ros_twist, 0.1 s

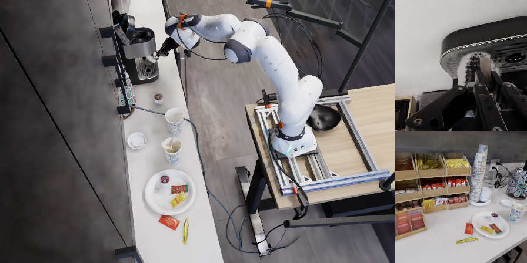R 546 -615 107, 67 -17 -73, 25 97 1, 15. Camera 563 839 1484, -9 -55 -83, -99 16 0

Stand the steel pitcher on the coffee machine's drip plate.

twist: {linear: {x: -0.004, y: 0.003, z: 0.001}, angular: {x: 0.00, y: 0.00, z: 0.00}}
gripper: {position: 0.000}
